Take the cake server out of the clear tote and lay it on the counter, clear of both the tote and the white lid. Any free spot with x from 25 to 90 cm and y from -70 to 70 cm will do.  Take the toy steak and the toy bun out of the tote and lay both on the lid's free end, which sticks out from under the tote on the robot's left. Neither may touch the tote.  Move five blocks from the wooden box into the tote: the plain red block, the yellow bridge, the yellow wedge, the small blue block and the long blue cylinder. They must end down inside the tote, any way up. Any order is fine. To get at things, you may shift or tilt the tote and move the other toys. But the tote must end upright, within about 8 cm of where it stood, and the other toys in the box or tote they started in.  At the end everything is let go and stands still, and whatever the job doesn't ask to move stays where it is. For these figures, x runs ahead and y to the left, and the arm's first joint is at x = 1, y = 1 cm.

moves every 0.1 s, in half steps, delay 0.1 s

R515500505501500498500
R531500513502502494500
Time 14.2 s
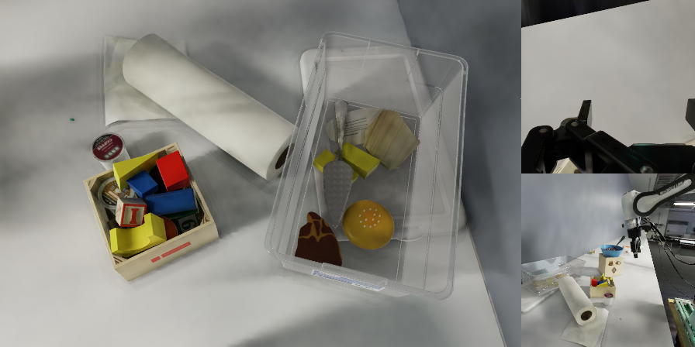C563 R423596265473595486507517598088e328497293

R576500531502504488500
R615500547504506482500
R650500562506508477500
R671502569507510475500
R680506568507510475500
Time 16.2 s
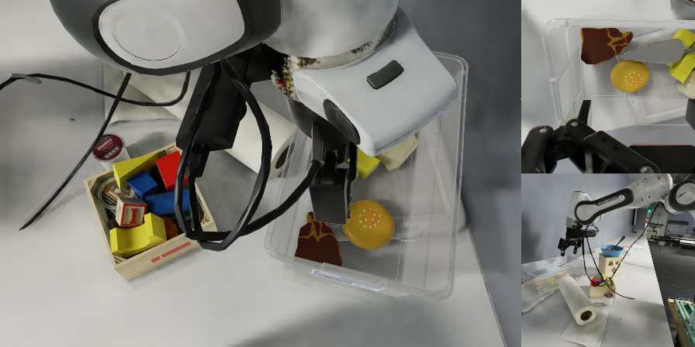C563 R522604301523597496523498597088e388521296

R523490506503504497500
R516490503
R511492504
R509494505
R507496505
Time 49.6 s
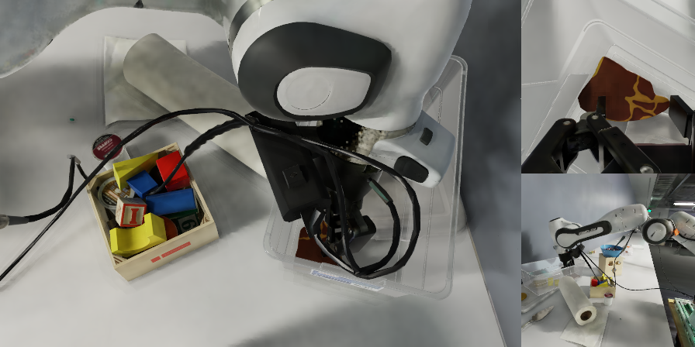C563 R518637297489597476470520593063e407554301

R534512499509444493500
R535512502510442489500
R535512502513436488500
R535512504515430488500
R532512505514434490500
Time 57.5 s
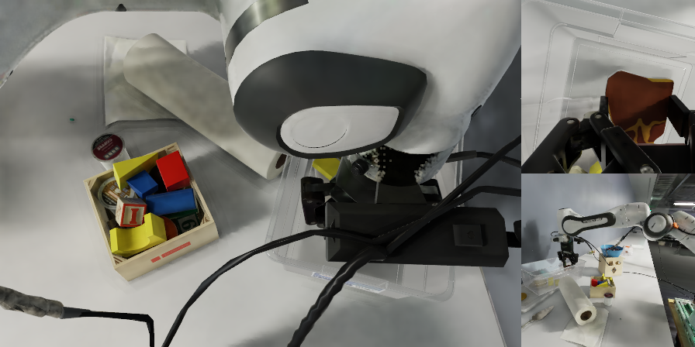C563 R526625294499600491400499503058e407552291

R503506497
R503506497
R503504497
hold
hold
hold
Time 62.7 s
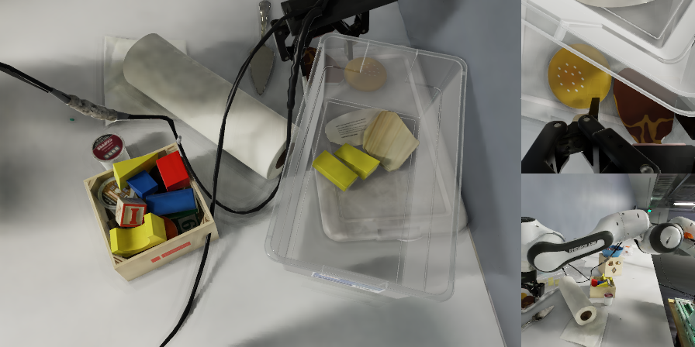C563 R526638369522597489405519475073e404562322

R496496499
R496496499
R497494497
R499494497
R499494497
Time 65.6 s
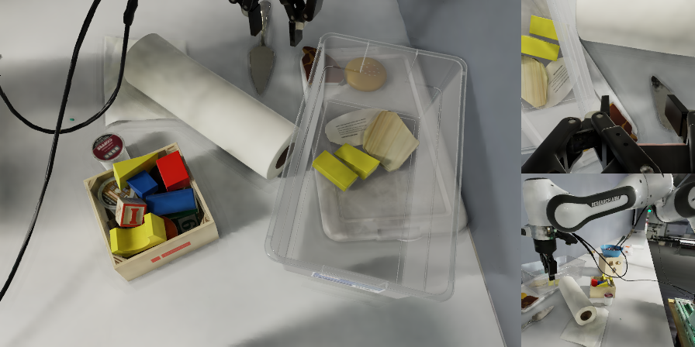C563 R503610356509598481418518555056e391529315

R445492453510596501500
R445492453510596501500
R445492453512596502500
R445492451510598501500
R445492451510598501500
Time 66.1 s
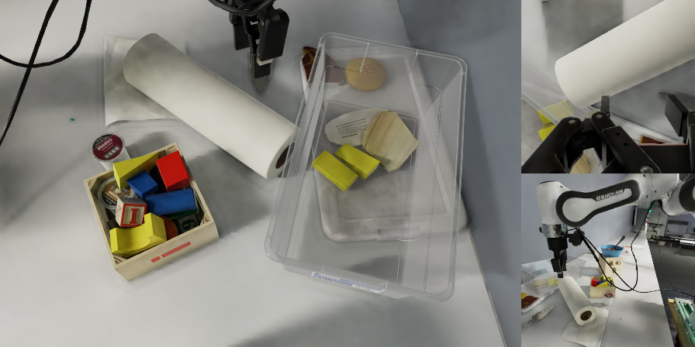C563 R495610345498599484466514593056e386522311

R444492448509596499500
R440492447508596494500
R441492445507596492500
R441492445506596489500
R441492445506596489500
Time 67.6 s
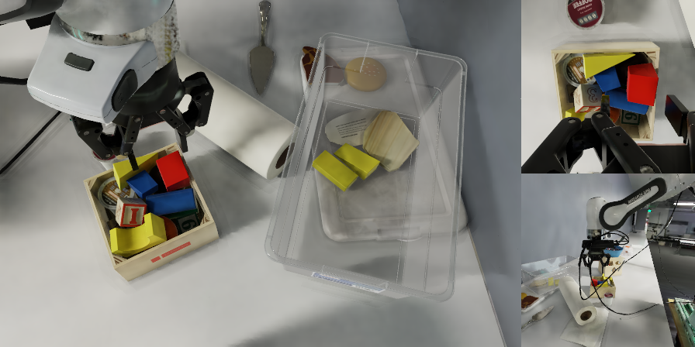C563 R468615315494600496590507542056e362504299

R522490514506502496500
R522488514506502496500
R522488514506502496500
R521488512
R518490509
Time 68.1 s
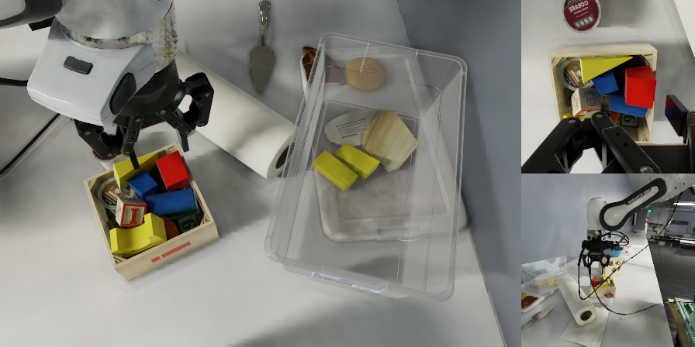C563 R468615315495600498591505541056e362504299

R513494505
R509498503
R504504501
R502506501
R502506501
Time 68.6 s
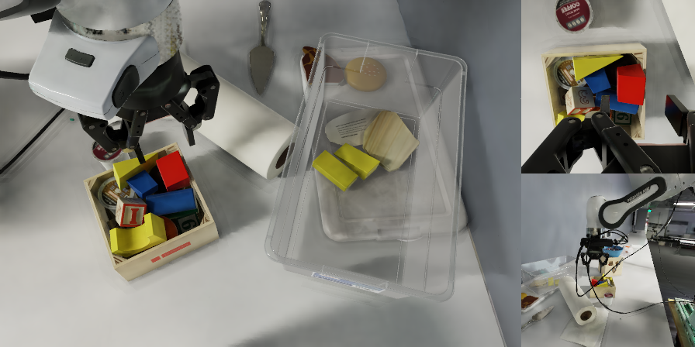C563 R470614316497600499591504540056e362504299

R502506501
R502504501
hold
hold
hold
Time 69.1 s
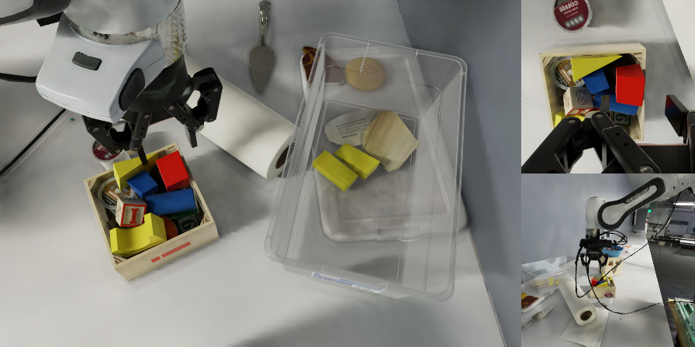C563 R471615316496600499591504541056e363504300

R496498501
R496498501
hold
hold
hold
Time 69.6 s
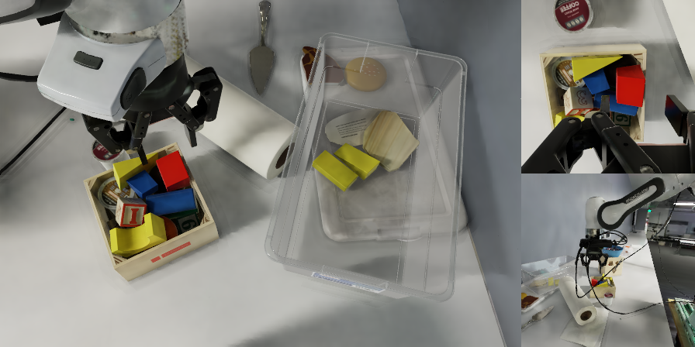C563 R471615316496600499591505541056e363504300

hold
R498510499500500500488
R499522497500498500488
R497538497500498500491
R498550495
R499554496
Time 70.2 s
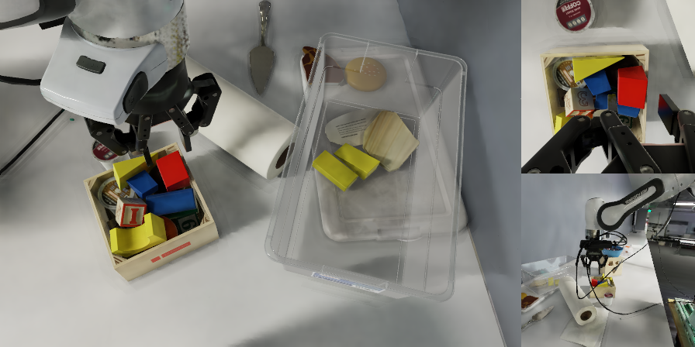C563 R470616316494600498591506542044e364505300

R503552499
R503548499
R503544499
R503540499
R501538498
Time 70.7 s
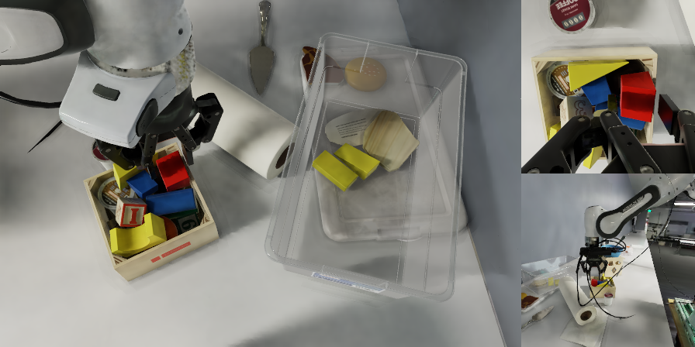C563 R470624316493600498591507542044e367506301

R501528498
R503520499
R503512499
R502508501
R502508501
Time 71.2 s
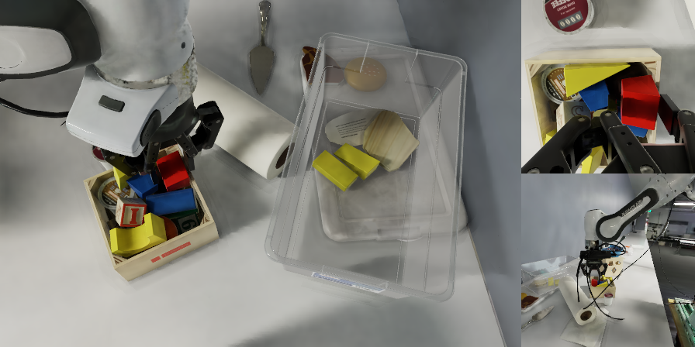C563 R470627316493600498591507542044e368507301

R503508499
R500508500
R498506499
hold
hold
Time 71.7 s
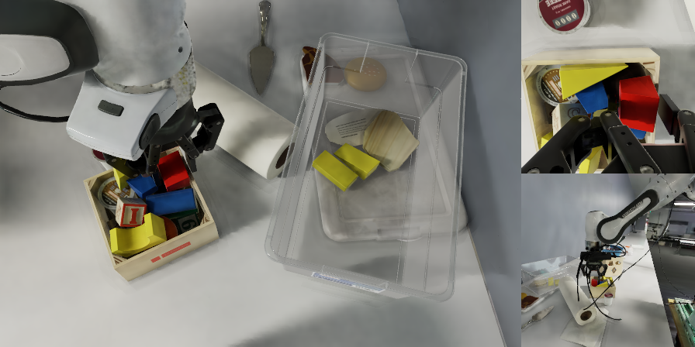C563 R470628316495600498591505542044e368507301

R498496499
R498496499
R498496499
R498496499
R498496499
R498496499
R498496499
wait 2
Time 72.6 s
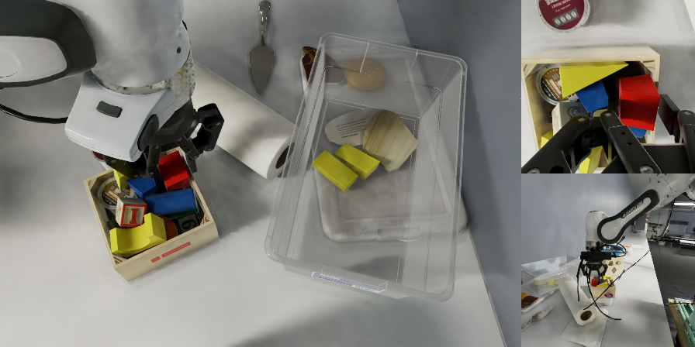C563 R470628315496600498591504542044e368507301

hold
hold
hold
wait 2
R498500499499500502460
R498500499499500502460
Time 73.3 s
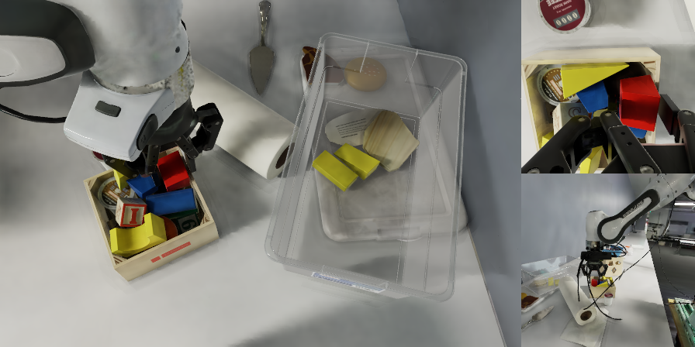C563 R470628316496600499591504542043e368507301

R498500499500500500460
R498500499500500500468
R500500500500500500470
R500500500500500500470
R495486496500500500470
R492470493
R490442492
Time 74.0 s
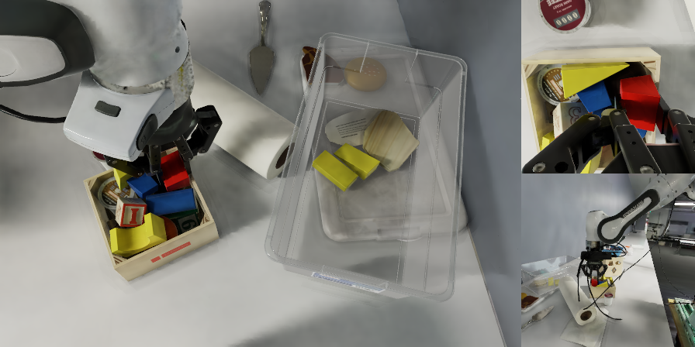C563 R470628315496600499591504542031e367506300

R490418492
R492416493
R498424495
R501452496
R505476498
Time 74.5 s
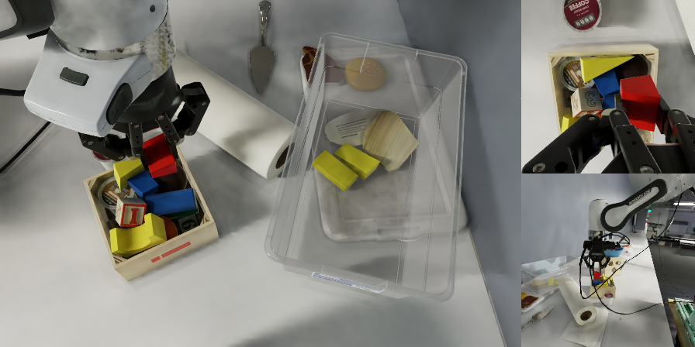C563 R468615315496600499591504542031e361503299

R510494497
R510502497
R511502498
R511502498
R511502498
R511502498
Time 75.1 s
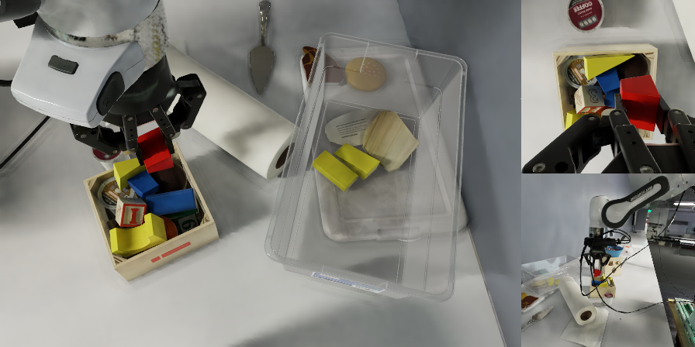C563 R467613315496600500591504542031e359503298

R508504496
R506502496
R503502497
hold
hold
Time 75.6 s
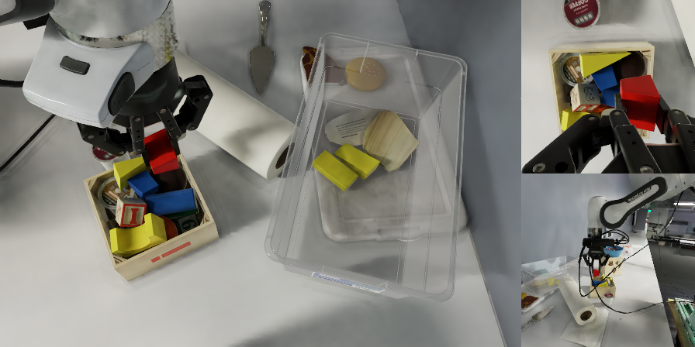C563 R469614315496600499591504542031e361503299

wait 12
R508488496497492501490
R520478492497486501490
R551454482497466501490
R580438471497450501490
R607438462497438501490
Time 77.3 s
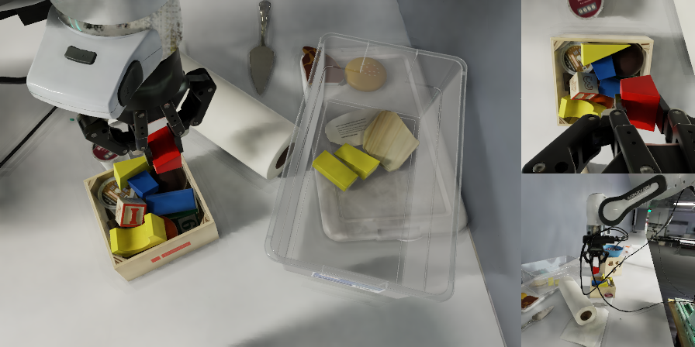C563 R471609313496600497586505550031e362504299

R625446458497434503490
R634468457496436505490
R640484459496438505490
R639500462498442506490
R637508466498446506490
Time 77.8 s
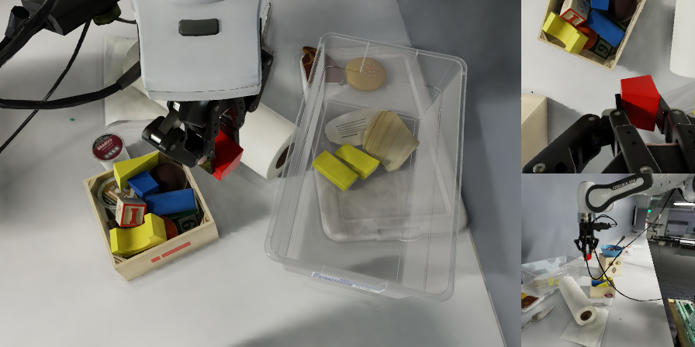C563 R490597304497600493561507579031e373510298

R630514470499450504490
R624514474499452504490
R614534477499454502490
R609552479499456502490
R585598488500470500490
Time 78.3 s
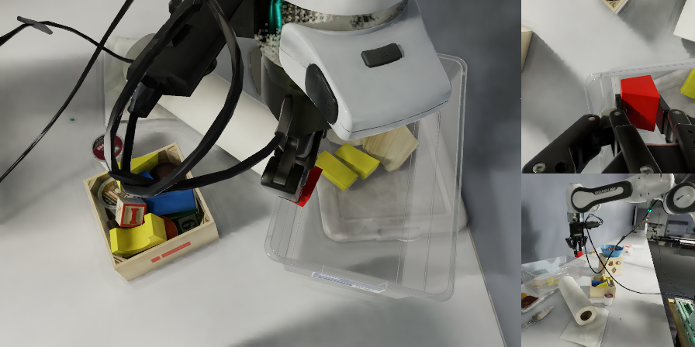C563 R508598296497600490535510593031e390524298

R565636496500482500490
R544650503503490499490
R535644508501492496490
R526612509501494496490
R518584509503494497490
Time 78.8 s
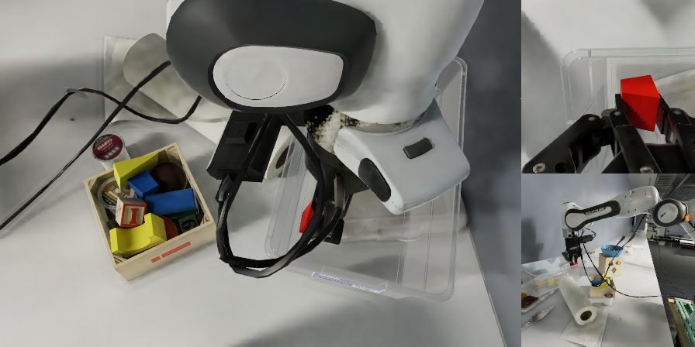C563 R516620294496599489527512595031e399536297

R514558509504494495490
R511544510504496495490
R509530510504496495490
R507522511504496495490
R507518511504496495514
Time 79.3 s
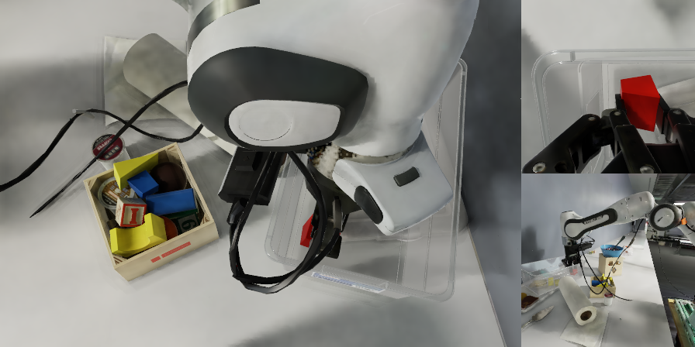C563 R517629294496599489527512596031e401540297

R507516511504496495510
R507514511503496497510
R507514511503496497500
R504512508
R503510503
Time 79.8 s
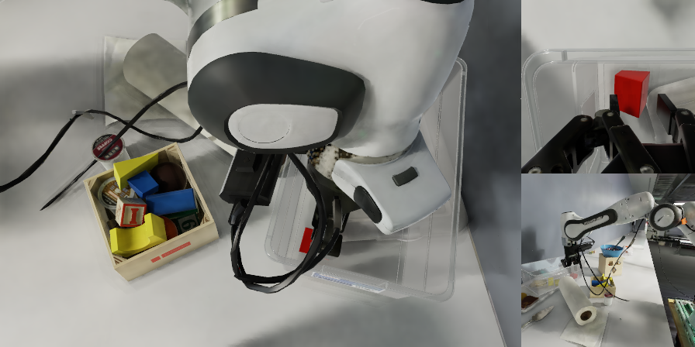C563 R518630295497599490526510596041e401540297

R502506501
hold
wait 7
R500480500
R500462500
R500416500
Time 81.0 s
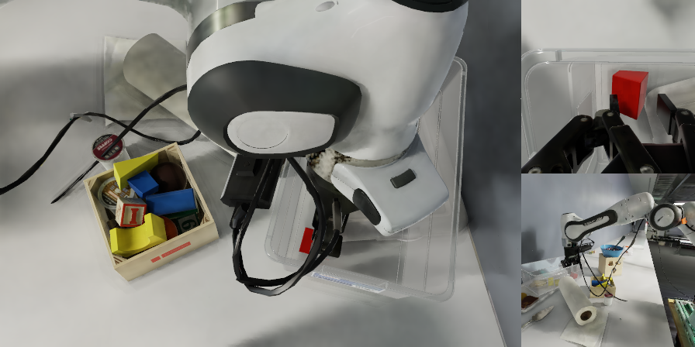C563 R518631295498600490525510596041e401539297

R496374499
R478366503499498502500
R461376507
R445416512500490500512
R431450516499484497512
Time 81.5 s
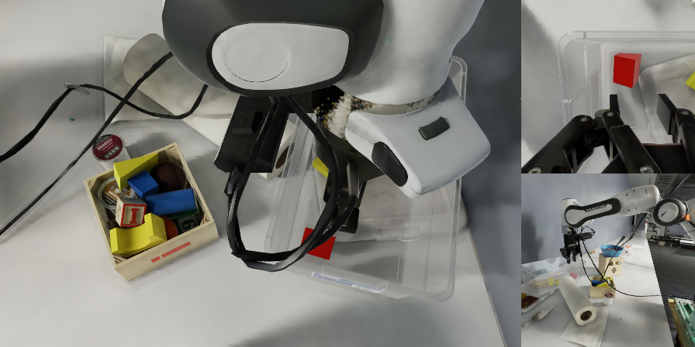C563 R519612296501600490524509597042e398534297

R416480517499480496509
R407492518498478493500
R393496519499476491500
R384496522499474491500
R373494523498472489500
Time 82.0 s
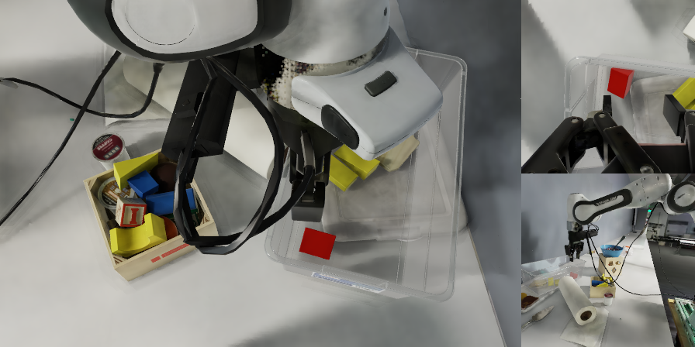C563 R510608299507599491512508599053e387521297

R367494523498470487500
R360494522499470485500
R354494522499468485500
R347492524500468483500
R343492525500466483500
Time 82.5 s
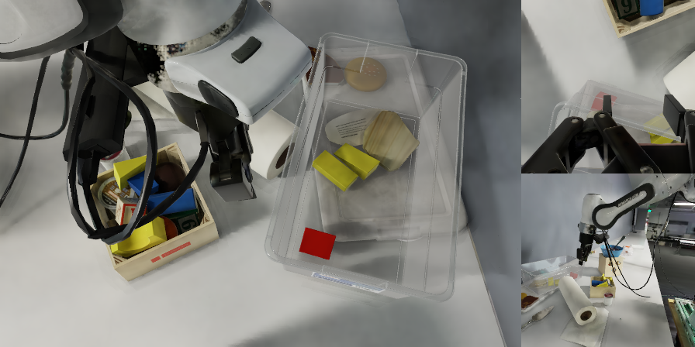C563 R492608305518598493493509599053e367507297

R336492526500466483500
R331492529500466481500
R328490530500466481500
R327490532500468481500
R355504527503474484500
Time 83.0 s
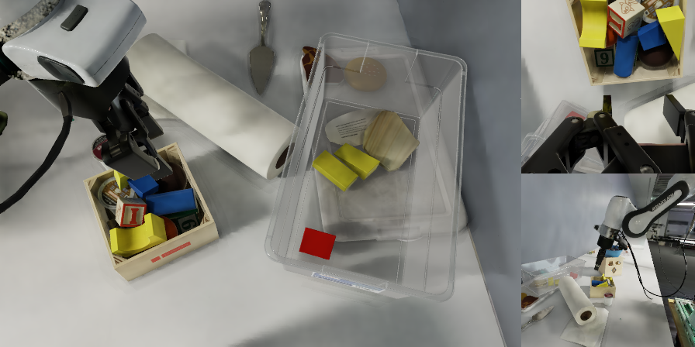C563 R468608312529596497470512595053e344498296

R384520520505478485500
R428534511506488489500
R463542504506494494500
R485530499
R498514499
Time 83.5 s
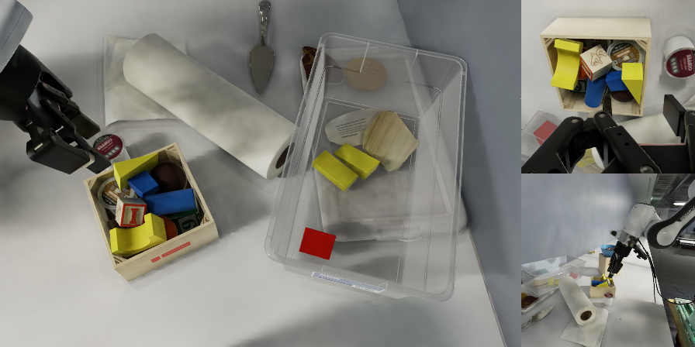C563 R451613315536593500460515590053e328497295

R504504499
R506500500
R504500499504504499500
R504500499504504499500
R504502499
R503502499
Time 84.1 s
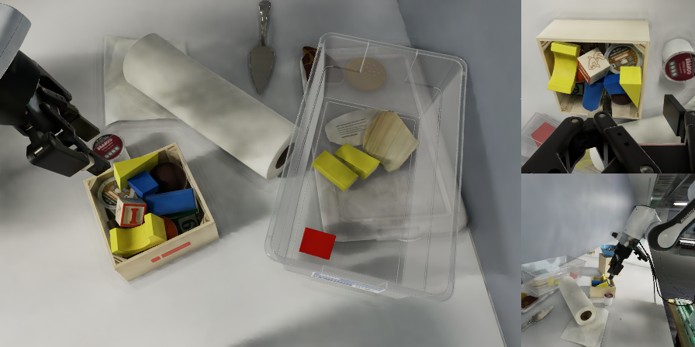C563 R451614315537593501460515590053e328497295

hold
hold
hold
hold
hold
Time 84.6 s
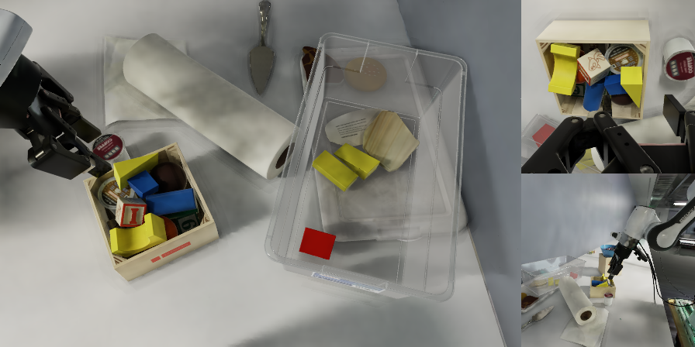C563 R451614315537593502461514591053e329497294

hold
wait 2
R504500499500494506486
R506502500502488511486
R513506498504476525489
R520510498506466536500
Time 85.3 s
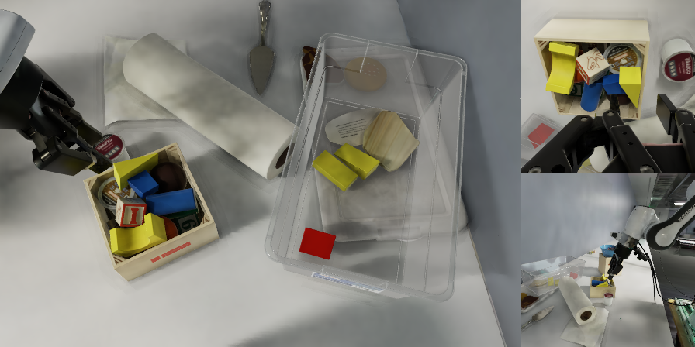C563 R451615315534594504457512589040e330497294

R525514501506464538500
R530518504504466536500
R526532509502476524500
R521544512500486517500
R512548513500494511500
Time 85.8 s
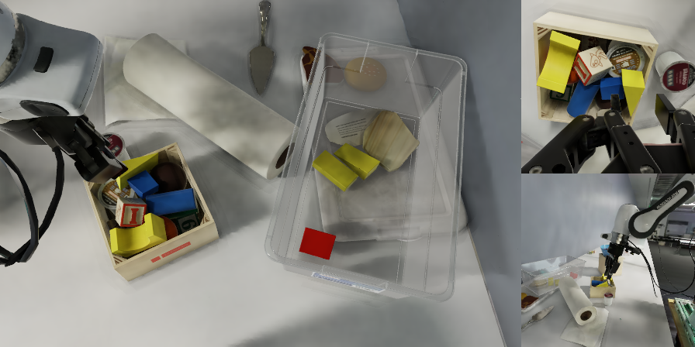C563 R454618315516598512440500580039e340498293

R509546512499496508500
R510538508
R513532507
R511520504
R509508503
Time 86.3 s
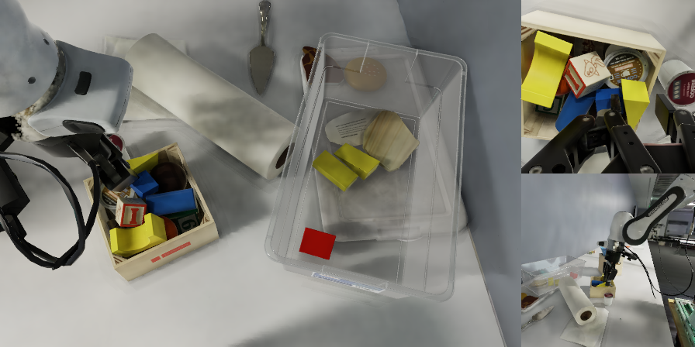C563 R454626316512599512438498578039e348499295

R509500503
R509496503
R507496505500502500462
R507498505500502500462
R505498504500502500465
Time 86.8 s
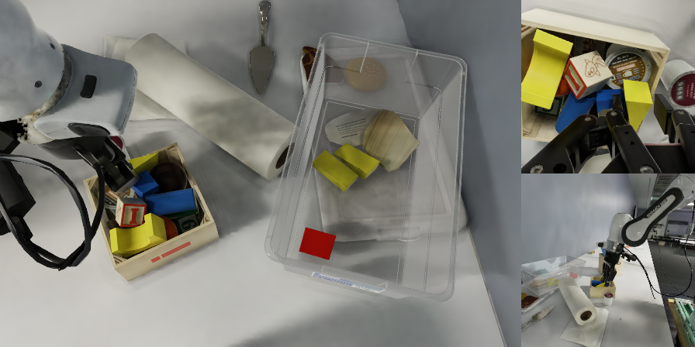C563 R455627316512599512438498578031e349499296

R503500503500502500474
R501502503500502500477
R499500502500502500477
R497486497500502500477
R492470493
R490442492
R484416490
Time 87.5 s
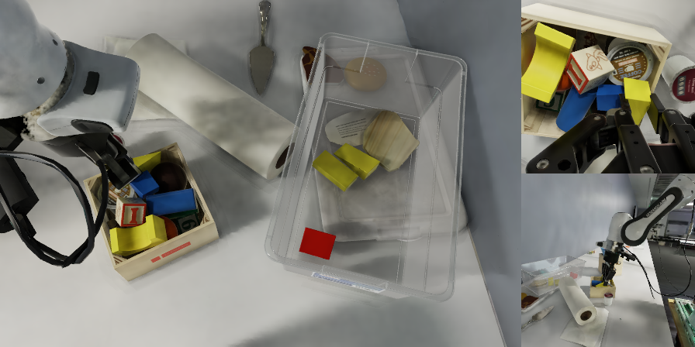C563 R456626317513598512438498578023e348499296

R481408487
R480412484
R479438482
R480464480
R480484480496500505490
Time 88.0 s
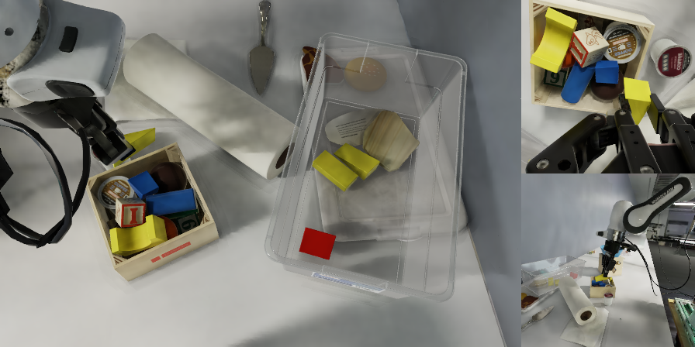C563 R457613318514598514438497578023e342498294

R482494479494500504490
R487494483
R491492490
R492494497
R496496501
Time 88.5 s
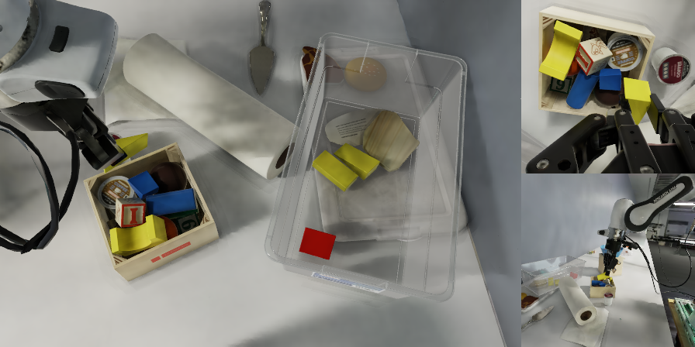C563 R455612315512599512438498579023e340498293

R496500501
R497502501
R497504501
R497504501
hold
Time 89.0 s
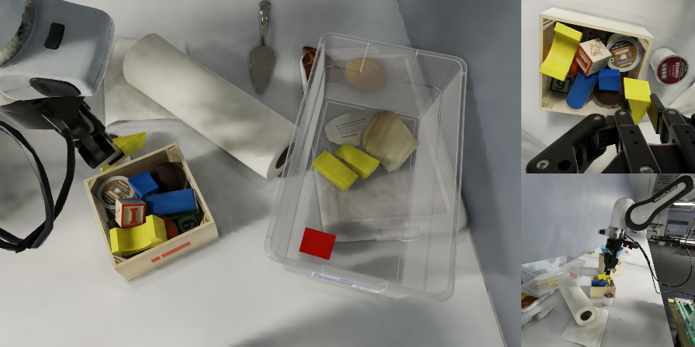C563 R454612315512599512438498579023e339498293

hold
hold
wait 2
R514488496501506498490
R525476494501510498490
R556444486498524495490
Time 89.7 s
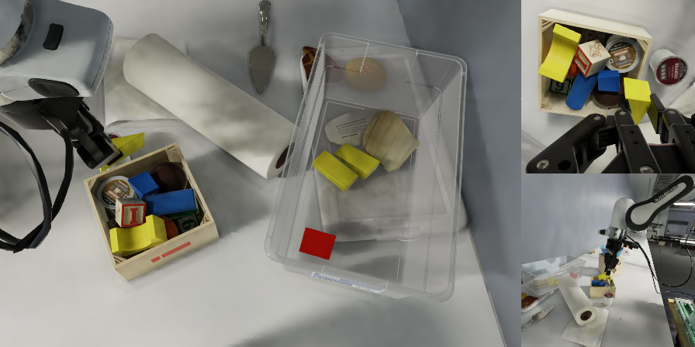C563 R454612315512599512439498579023e339498293

R586416478496536492490
R614396473494546492490
R628390467494552492490
R649406462496554494490
R665430459495556496490
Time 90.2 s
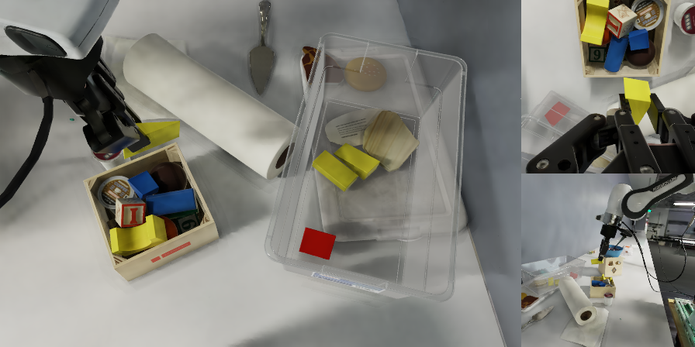C563 R469594310522597506461504592023e341498293

R679464457494554498490
R689490459494552498490
R686510460494548500490
R684518461494544500490
R673518462494542500490
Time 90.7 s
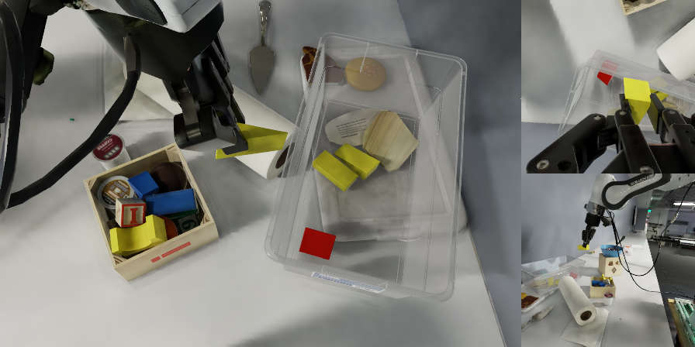C563 R496584301528596495494507600023e359503296

R663516465494538498490
R649514468494536498490
R640514471494534498490
R628534475494530500490
R618552478494528500490
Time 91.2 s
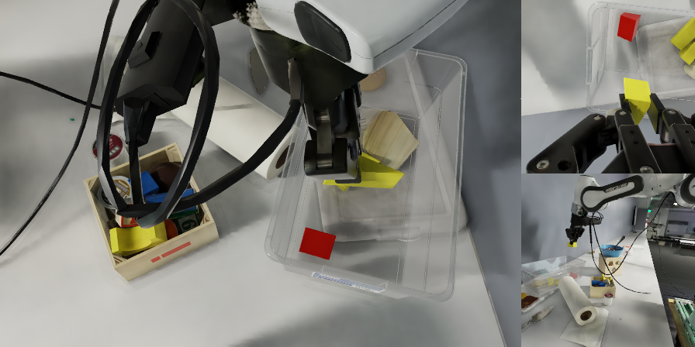C563 R520585294529595487519508598023e380515298

R594600487494518500490
R572640496493510502490
R548670502495504502490
R536682506
R526668505
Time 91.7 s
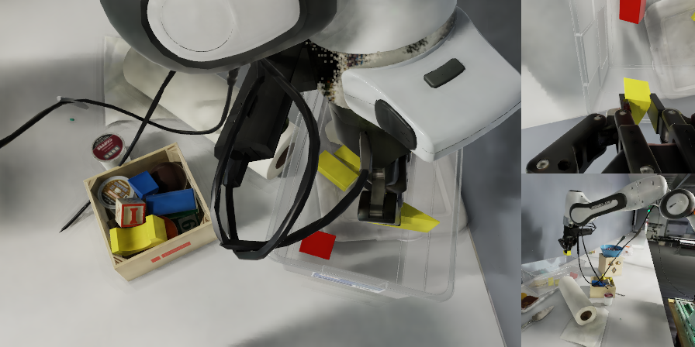C563 R531603291527595483529509595023e393528299

R517652506
R511616506
R508586507
R506562506
R504548506
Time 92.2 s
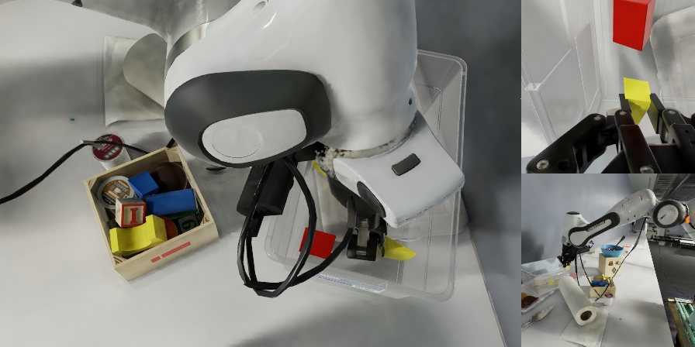C563 R533626291527595483529509595023e399536300

R504536506
R504528506
R505522504496498499514
R505520504496498499510
R505520504496498499510
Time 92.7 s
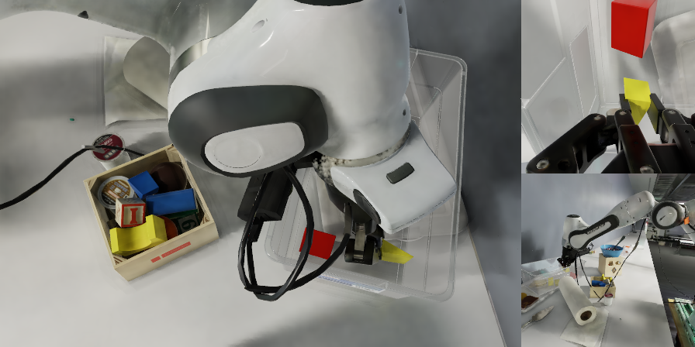C563 R533629291527595483529509595027e400537300

R502520505
R502514505
R501508504
hold
R500496500
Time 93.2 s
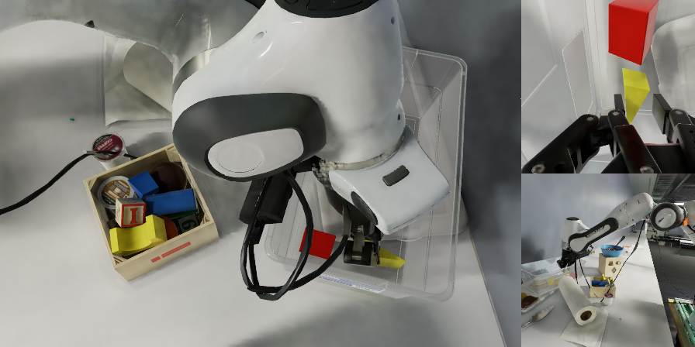C563 R534632291528594482529510595033e400539301

R500494500
R501496498
R500496500
R500496500
R499496502
R499496502
R499496502
R499496502
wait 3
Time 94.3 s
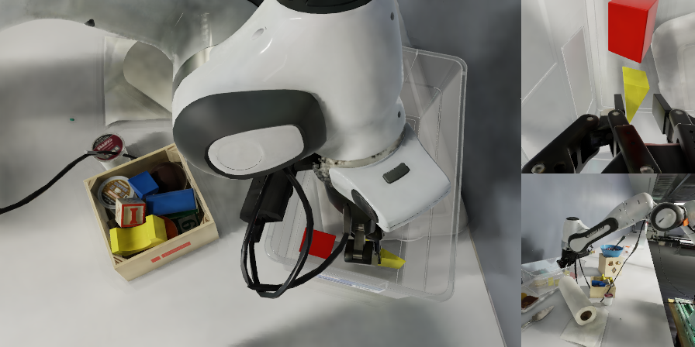C563 R534632291528594481529511595033e400538301

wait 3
R497484501
R497468501
R497422501
R496382501
R480364502
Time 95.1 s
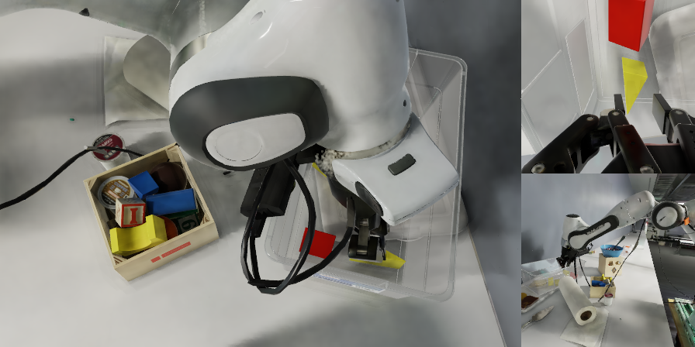C563 R535626291529594481529510595033e399536301

R465364502501496504500
R424404505504482514522
R390444505507470522522
R352482509511460527520
R326502510515456529511
